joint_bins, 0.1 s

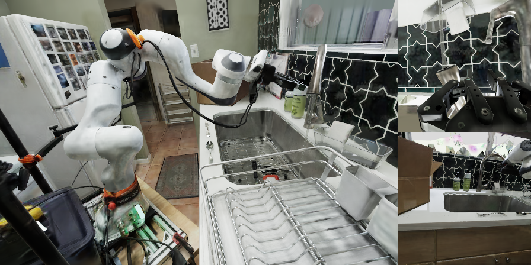R joints 46 36 -90 -119 -38 185 79, 621 -403 497, 49 -78 -39, 85 52 5, 33. Camera -122 -626 682, 60 67 -44, 70 -70 -13

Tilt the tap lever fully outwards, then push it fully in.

122 138 136 136 138 119 140 101
